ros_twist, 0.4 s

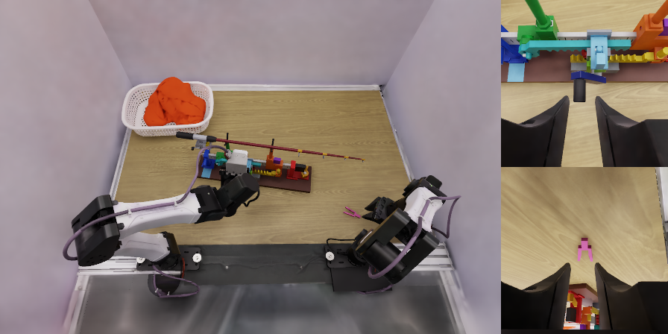R 130 -358 52, 10 12 -99, -87 50 -3, 28. L 226 81 131, 86 -15 -49, -16 -99 1, 31. Camera -183 49 938, 49 -1 -87, -1 -100 1

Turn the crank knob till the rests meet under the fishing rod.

right_twist: {linear: {x: 0.000, y: 0.000, z: 0.000}, angular: {x: 0.00, y: 0.00, z: 0.00}}
right_gripper: {position: 0.028}
left_twist: {linear: {x: 0.015, y: -0.004, z: -0.023}, angular: {x: 0.01, y: 0.00, z: 0.00}}
left_gripper: {position: 0.032}
